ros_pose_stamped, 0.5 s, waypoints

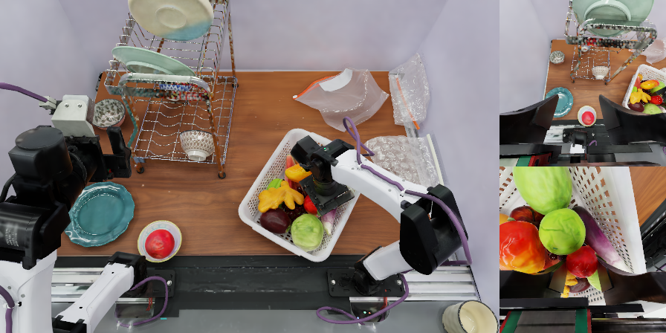R 202 -181 86, 11 -25 -96, -89 -46 1, 58. L 185 295 388, 91 0 -42, -1 -100 -1, 86. Camera -171 13 954, 49 -1 -87, 0 -100 1
right_pose: {position: {x: 0.2024, y: -0.1812, z: 0.0856}, orientation: {x: 0.846, y: -0.515, z: 0.114, w: 0.077}}
right_gripper: {position: 0.0584}
left_pose: {position: {x: 0.1853, y: 0.2951, z: 0.3876}, orientation: {x: -0.844, y: 0.006, z: -0.536, w: 0.001}}
left_gripper: {position: 0.0856}

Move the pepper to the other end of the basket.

right_pose: {position: {x: 0.2179, y: -0.1784, z: 0.1657}, orientation: {x: 0.849, y: -0.511, z: 0.113, w: 0.075}}
right_gripper: {position: 0.0178}
